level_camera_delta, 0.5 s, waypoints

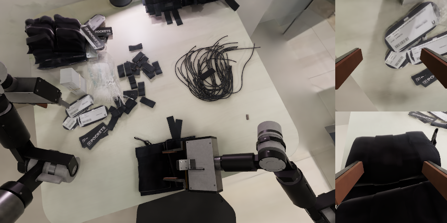R -36 590 -10, -83 55 -4, -4 0 100, 74. L -416 559 186, 2 100 -1, 100 -2 -4, 74. Camera 640, -6 96 27, 100 6 0

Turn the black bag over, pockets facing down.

R516501445500470500500
